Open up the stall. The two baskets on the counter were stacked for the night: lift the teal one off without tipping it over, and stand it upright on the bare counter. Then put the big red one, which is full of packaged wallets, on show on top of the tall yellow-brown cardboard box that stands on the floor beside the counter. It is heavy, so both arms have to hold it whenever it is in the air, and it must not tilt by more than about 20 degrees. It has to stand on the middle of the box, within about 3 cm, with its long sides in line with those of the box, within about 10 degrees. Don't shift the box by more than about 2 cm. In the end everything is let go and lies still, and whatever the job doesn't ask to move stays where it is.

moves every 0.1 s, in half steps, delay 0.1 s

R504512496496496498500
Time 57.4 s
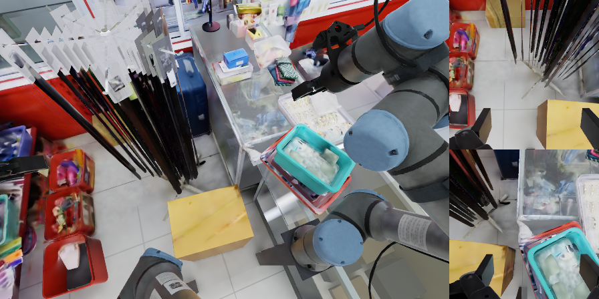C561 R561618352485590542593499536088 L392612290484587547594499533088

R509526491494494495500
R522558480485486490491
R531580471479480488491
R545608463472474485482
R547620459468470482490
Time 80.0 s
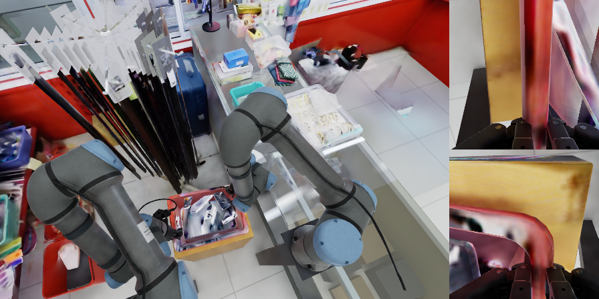C561 R515792328484595474594523526011 L444790274527596493593476526011

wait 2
L500502500
L500506500
R502498500500500500523 L496506500500500500523
R506500503500500500523 L494504499500500500523
R508500503500500500523 L492500499500500500523
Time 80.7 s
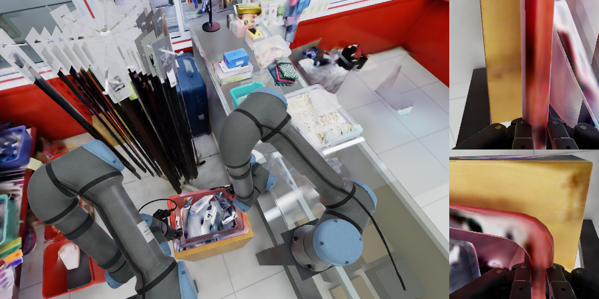C561 R515792328484595474594523526016 L444791274527596493593475526016

R509502505500500500512 L492502497500500500512
R509484507 L488484499
R509468511 L486468500
R512424519 L479424504
R515396526 L475396505
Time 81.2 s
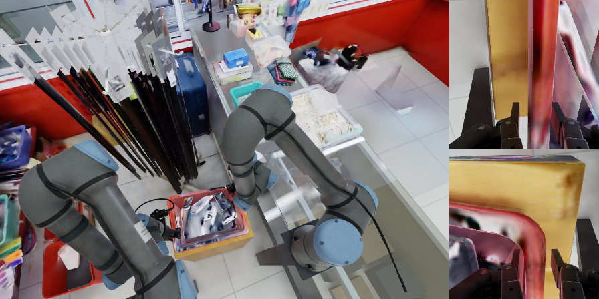C561 R517788329484595474594523526034 L442787274527596494593475526034

R513370524500500500512 L477370505500500500512
R508372515500500500512 L486370502500500500512
R505400507500500500515 L492398501500500500515
R504430504 L494428501
R502470504 L498470500
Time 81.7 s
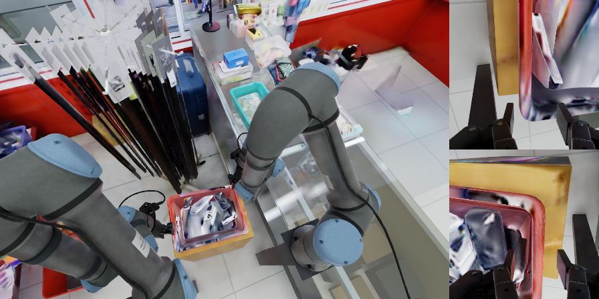C561 R519763333484595474594523526048 L438762275528596494593475527048

R500488502 L500488500
hold
hold
hold
hold
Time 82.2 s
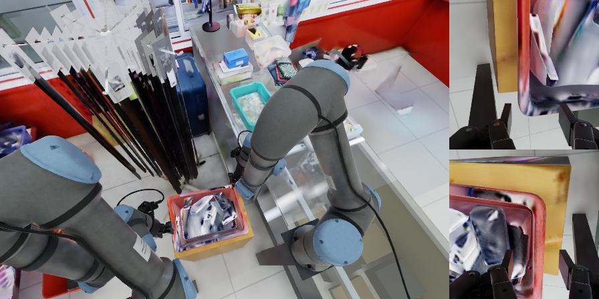C561 R519760333484595474594523526050 L438759275528596494593475527050

hold
hold
hold
hold
hold
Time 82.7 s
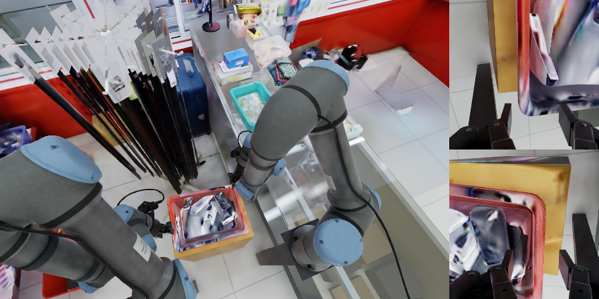C561 R519760333484595474594523526050 L438759275528596493593475527050

hold
hold
hold
hold
hold
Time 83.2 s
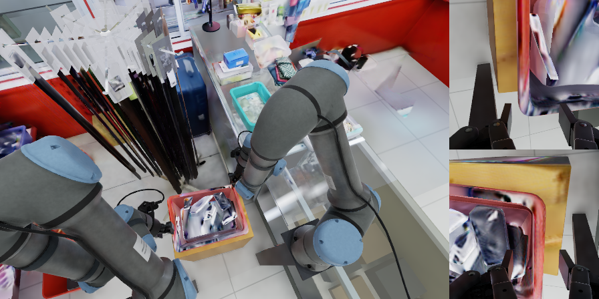C561 R519760333484595474594523526050 L438759275528596493593475527050

done
